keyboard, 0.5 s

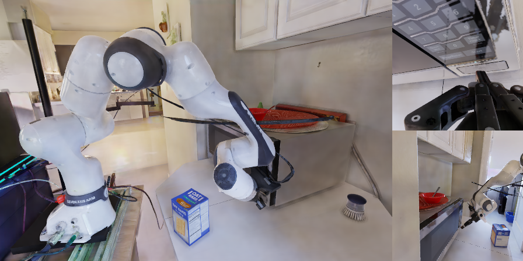R 232 480 678, 48 63 61, 39 47 -79, 0. Camera 537, -1 27 96, 100 4 0

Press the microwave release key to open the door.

> d9 w4 x1
